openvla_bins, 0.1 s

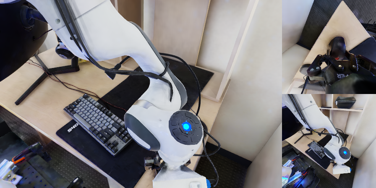R 78 255 640, -2 56 83, -100 4 -5, 68. Camera 609, 0 -76 -65

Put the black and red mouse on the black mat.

127 122 122 128 128 128 83
